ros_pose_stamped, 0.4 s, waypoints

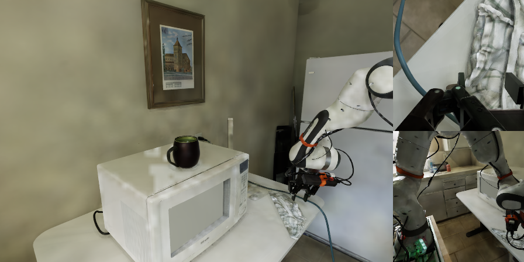R 502 -290 61, 15 -2 -99, 74 67 10, 55. Camera 224 725 628, 67 -71 -23, -73 -68 -2
pose: {position: {x: 0.5015, y: -0.2903, z: 0.0612}, orientation: {x: 0.407, y: 0.910, z: 0.022, w: 0.075}}
gripper: {position: 0.0548}

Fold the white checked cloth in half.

pose: {position: {x: 0.4804, y: -0.2444, z: 0.1636}, orientation: {x: 0.411, y: 0.908, z: 0.026, w: 0.070}}
gripper: {position: 0.0880}
